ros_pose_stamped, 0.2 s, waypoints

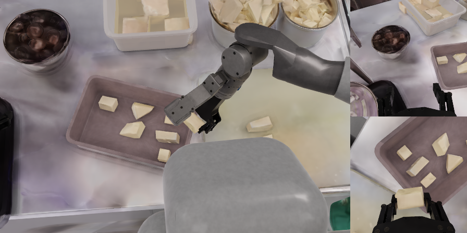R 366 13 112, -10 35 -93, 81 57 13, 47. L 360 439 233, 76 -31 -57, -37 -93 1, 72. Camera -32 81 1051, 40 -2 -92, -6 -100 0
right_pose: {position: {x: 0.3655, y: 0.0126, z: 0.1122}, orientation: {x: -0.443, y: -0.877, z: -0.137, w: 0.123}}
right_gripper: {position: 0.0474}
left_pose: {position: {x: 0.3604, y: 0.4393, z: 0.2328}, orientation: {x: 0.872, y: -0.165, z: 0.452, w: 0.094}}
left_gripper: {position: 0.0724}

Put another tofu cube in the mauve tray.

right_pose: {position: {x: 0.3627, y: 0.0438, z: 0.1122}, orientation: {x: -0.397, y: -0.899, z: -0.136, w: 0.129}}
right_gripper: {position: 0.0462}
